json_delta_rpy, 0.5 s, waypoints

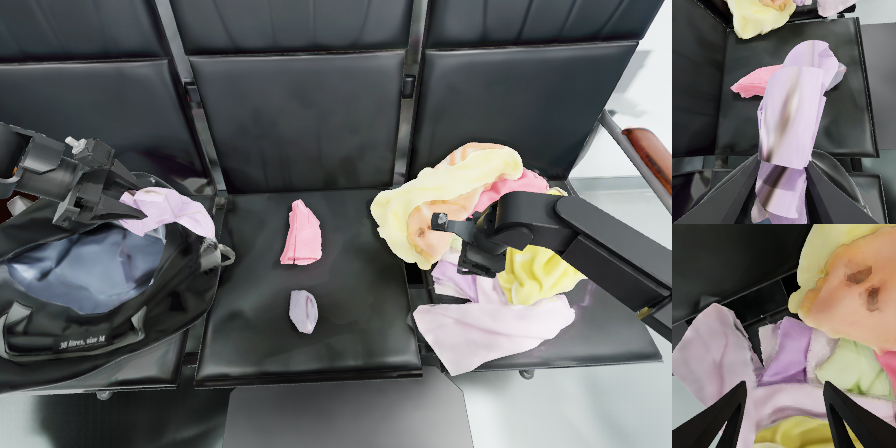R 468 -235 141, 6 9 -99, 94 -35 2, 60. L 480 318 316, 12 -62 -78, -99 -4 -12, 32. Base. Camera 219 24 695, 51 0 -86, 0 -100 0

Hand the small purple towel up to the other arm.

{"right": {"position": {"x": 2.9, "y": 1.4, "z": -41.7}, "rotation": {"roll": -0.2, "pitch": 0.8, "yaw": -0.6}}, "left": {"position": {"x": 7.0, "y": 114.9, "z": -11.0}, "rotation": {"roll": 21.9, "pitch": -3.6, "yaw": 1.5}, "grip": 0.00}}
